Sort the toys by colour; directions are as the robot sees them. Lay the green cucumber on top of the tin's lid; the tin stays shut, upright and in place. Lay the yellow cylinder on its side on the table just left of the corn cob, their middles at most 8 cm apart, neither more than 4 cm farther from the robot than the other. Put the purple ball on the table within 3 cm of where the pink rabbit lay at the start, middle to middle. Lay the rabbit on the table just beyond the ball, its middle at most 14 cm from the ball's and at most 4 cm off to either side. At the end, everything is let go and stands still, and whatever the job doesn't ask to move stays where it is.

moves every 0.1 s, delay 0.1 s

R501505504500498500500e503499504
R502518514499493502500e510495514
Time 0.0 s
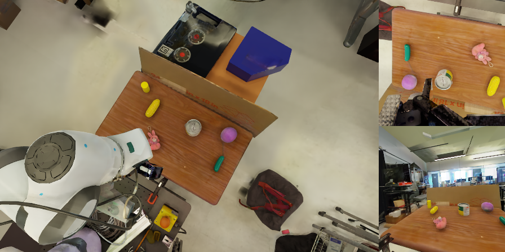C580 R470672251518598500408517535088e388592154

R505538528498485503500e521491530
R506562543498477505500e534489549
R506587554497470507500e547489568
R503607558497466509500e556494583
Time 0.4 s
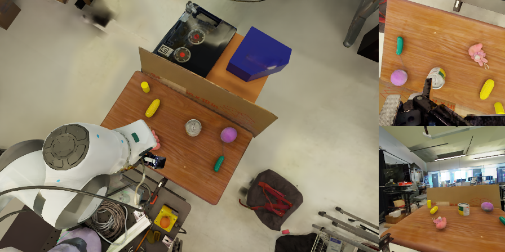C580 R470682257516599500403515521088e393591161

R500622556497463509500e561502594
R497630548497463509500e562512598
R493630538497464508500e559523597
R490623527498467507500e553531589
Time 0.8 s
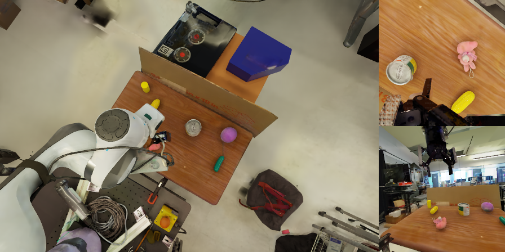C580 R469716271507600500401507485088e409591184

R489608518499471506500e545534577
R491586512500476504500e535533561
R496558510501483503500e524525542
R500530511502490501500e513516524
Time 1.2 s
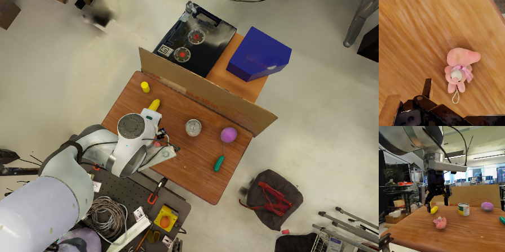C580 R465749273501600498409500458088e422599205

R502509512502495500500
R503498512503497500500
R503495511503498500500
R502495508502498500500
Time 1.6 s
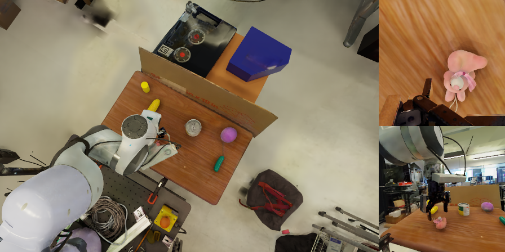C580 R465755274500600498412499453088e425602211

R501496507
R501497505
R500498503
R500499502
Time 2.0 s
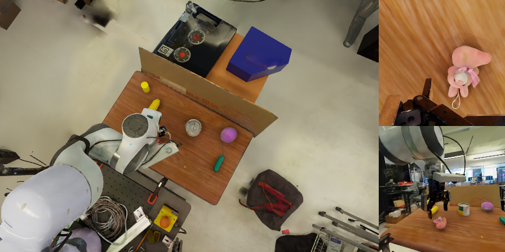C580 R465754276500600499412500452088e425602211

hold
hold
hold
hold
R500513501501500500488
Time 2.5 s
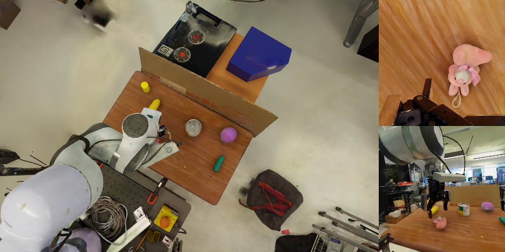C580 R465754276500600500412500452088e425602211

R500527503501501500488
R500535502500500500491
R500540500
R501532501
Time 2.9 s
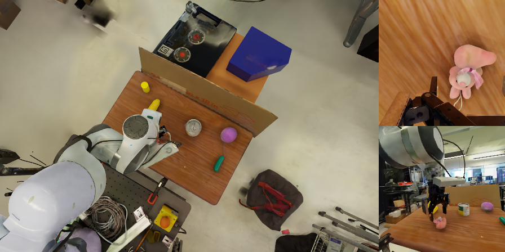C580 R465758276500600501412500452076e426604213

R502523503
R503513504500500500460
R503507503500500500460
R502504502500500500460
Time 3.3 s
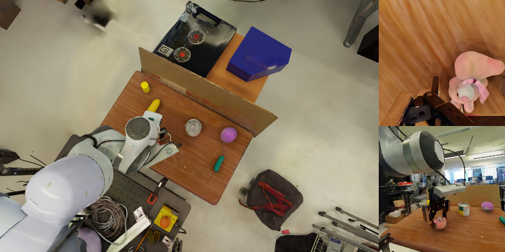C580 R465765276500600500412500452068e429608217

R501503501500500500460
R501504501500500500460
R501504501500500500460
R501504501500500500467
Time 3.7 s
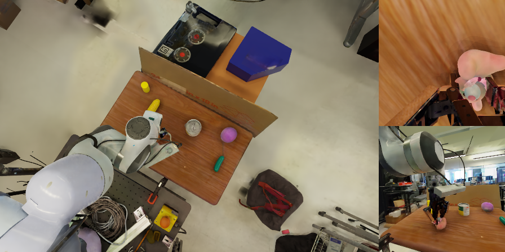C580 R465765277500600500412500452029e429608218

R501504500500500500476
R501503500500500500476
R501502500500500500476
hold
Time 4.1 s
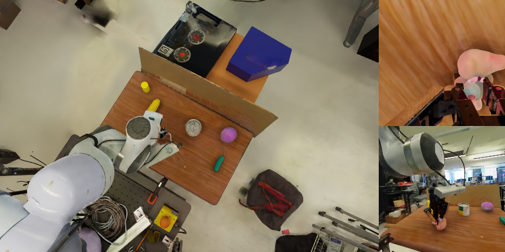C580 R465765277500600500412500452025e429608218

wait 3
R500492500
R500483500
R500470499
R500457498
R498459496
R496466494
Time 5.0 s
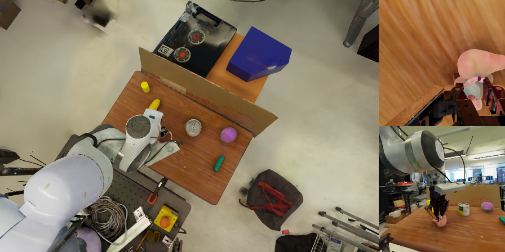C580 R466762279501600502412501452025e429607217

R494476491
R493485489
R492489488497500501490
R493490488497500501490
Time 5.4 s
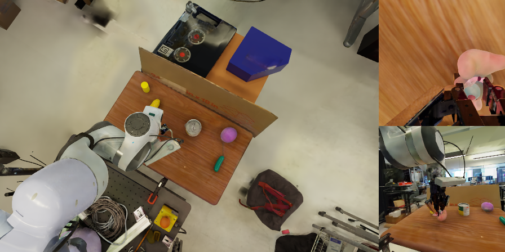C580 R467757279501600502412502452025e427604214

R494489490
R496490494
R498493496
R499497499
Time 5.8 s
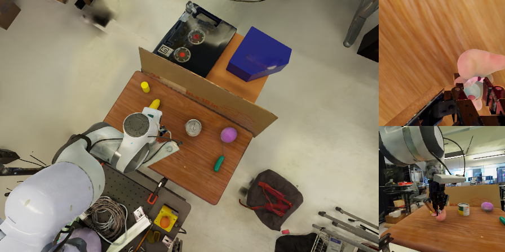C580 R465755277500600500412500452025e426603212

hold
R500503501
R501503502
R501503502
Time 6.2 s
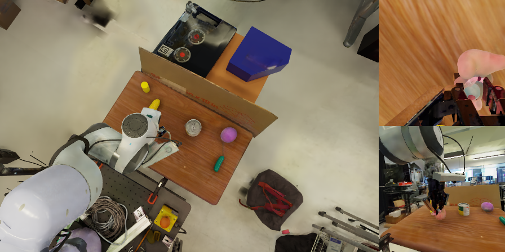C580 R465754276500600500413500451025e425602210

R501503502
R501503502
R502503502
R502503502
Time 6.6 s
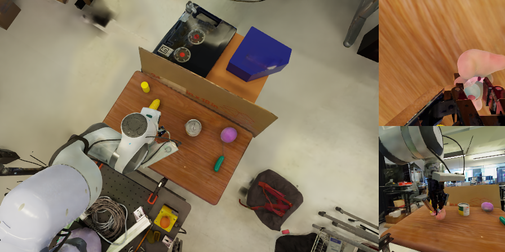C580 R465754276500600500412500452025e425602211

R502502502
R503502502
R503501503
R503500503
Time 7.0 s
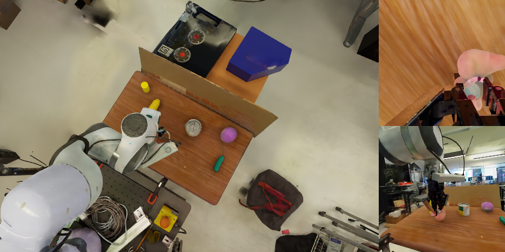C580 R465754276500600499412500452025e425602211

R502500502
hold
hold
hold
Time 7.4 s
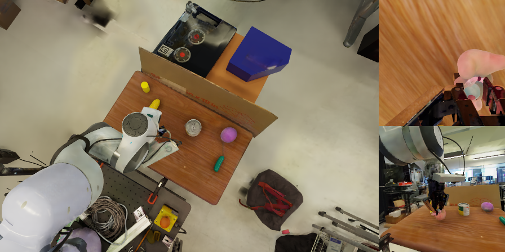C580 R465754277500600500412500452025e425603211

hold
R508500511
R515500523501501500490
R522502534
R526506540
R526509540498502502490
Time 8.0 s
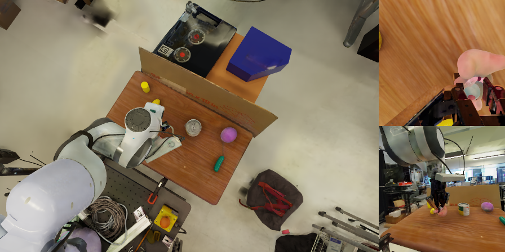C580 R469754283502600502412502452025e426604214

R519509530498502502490
R516513526498502502490
R513515522498502502490
R511516519498502502490
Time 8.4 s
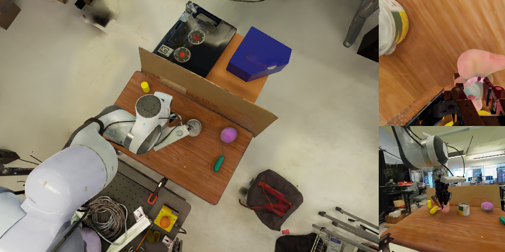C580 R476756292502600501412502453025e430610219

R510515517
R508512514
R505511509
R502510505
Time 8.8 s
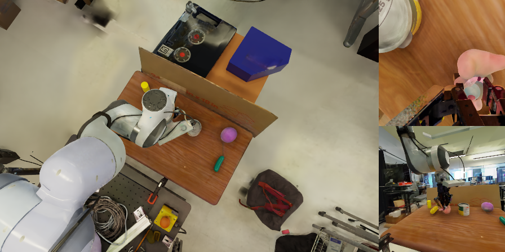C580 R479760297502600501411502454025e433615224

R500510502
R499510501
R499509500
R499508501
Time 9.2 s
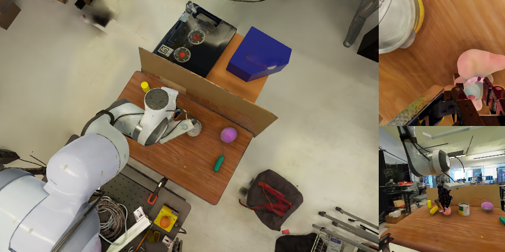C580 R480763298501600500411501454025e434617226

R499506501
R499504501500501501540
R499502501501501501540
R499501501501501501540
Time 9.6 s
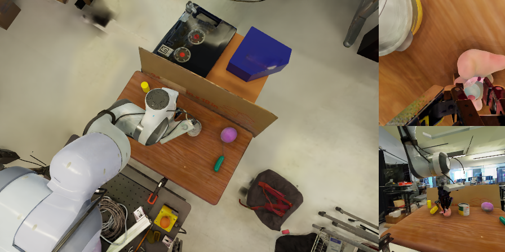C580 R479765297501600499411501454030e434619227

R499500502501501501534
R499500502501501501525
R499500502501501501516
R499500502501501501506
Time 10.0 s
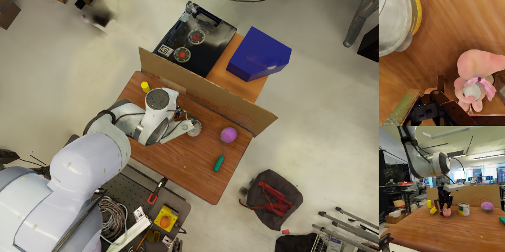C580 R479765297501600499411501454066e434619227

hold
hold
hold
hold
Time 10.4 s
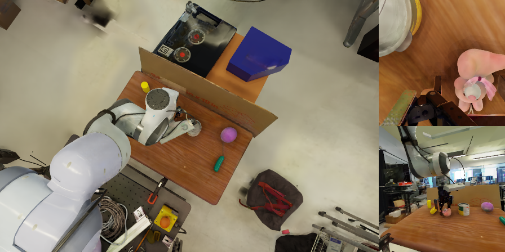C580 R479765298501600500411500455068e434619227

hold
hold
hold
hold
hold
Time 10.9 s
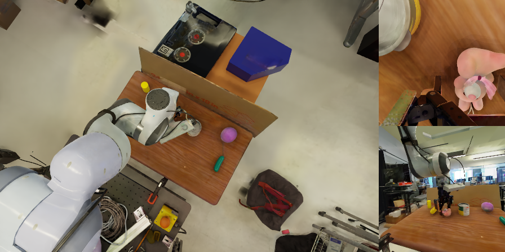C580 R479765298500600500411500455068e434619227

hold
hold
hold
hold
R500486499
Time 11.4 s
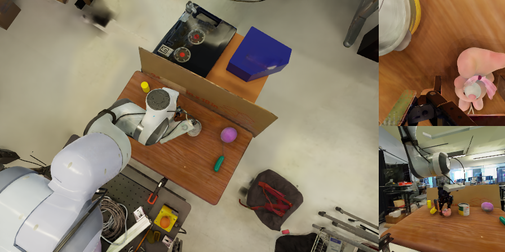C580 R479765298500600500411500455068e435619226

R500472499
R503450496500504500486
R505431491499510501486
R513434479498514501489
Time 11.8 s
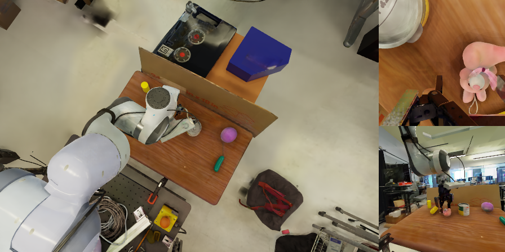C580 R481760300501600502410502456060e434616225

R520444468497518501500
R525459460497519501500
R516477463497515501500
R517488463497516502500
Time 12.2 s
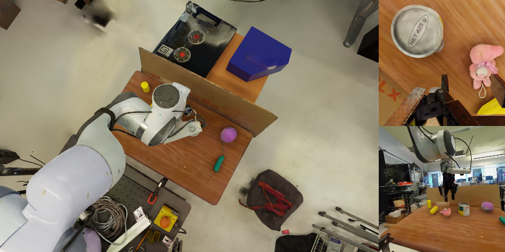C580 R489744296501600503405502468054e432609217

R518494462497517502500
R523495460497519502500
R517495466497515501500
R519496466497515501500
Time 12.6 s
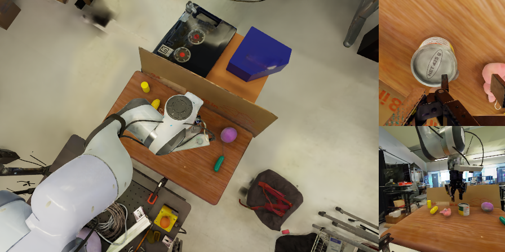C580 R497744288501600503402502482054e433608215

R519498466497516502500
R524501463497519502500
R518501469497515502500
R520505469497516502500
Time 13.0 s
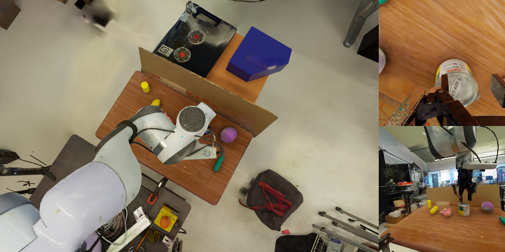C580 R506744279501600502400501495054e436608213

R521508470498517502500
R526510468498519502500
R521508475498515501500
R525510476498515500500
